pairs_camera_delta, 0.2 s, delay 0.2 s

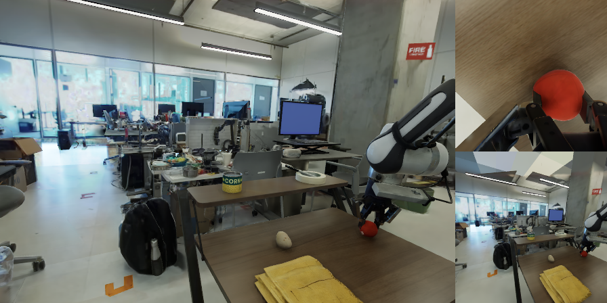R 466 250 733, -11 96 26, -98 -15 11, 41. Camera 385, 4 -98 -18

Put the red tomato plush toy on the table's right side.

position x=+1 y=-1 z=-2 grip=+27
